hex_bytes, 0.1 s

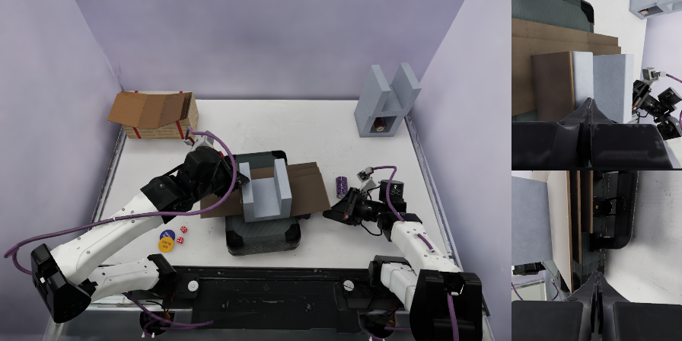R 198 858 398, -74 47 48, 57 82 7, 0. L -46 707 429, 48 55 68, 71 -70 7, 0. Camera 949, -2 84 54, 100 2 0

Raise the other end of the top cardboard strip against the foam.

7FA7C57E47F07E382BFFF800800800800800800FFF
